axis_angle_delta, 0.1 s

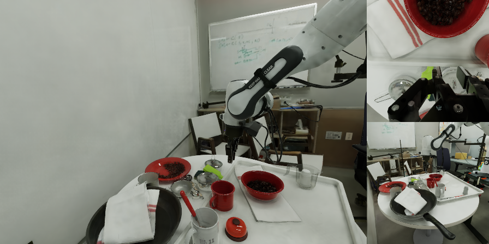R 683 -195 139, 8 2 -100, -3 100 2, 30. Camera 456 480 497, 56 -79 -24, -83 -56 -7

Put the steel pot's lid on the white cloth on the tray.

position: 4.3 1.5 -1.6; rotation: -0.88 0.42 0.22 1.5; gripper: 3.0
